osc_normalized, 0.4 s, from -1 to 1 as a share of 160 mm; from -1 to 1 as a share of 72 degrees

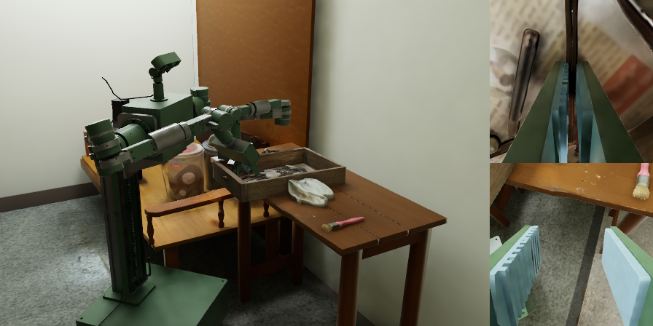R 454 -200 236, 29 57 -77, 89 -45 0, 39. L 230 226 20, -1 0 -100, -100 6 1, 5. Camera 944 -1614 804, -32 88 -34, 94 34 0

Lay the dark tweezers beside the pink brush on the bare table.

[0.000, 0.000, 0.000, 0.000, 0.000, 0.000, 0.12, 0.116, -0.013, 0.582, 0.001, 0.007, -0.109, 1.00]
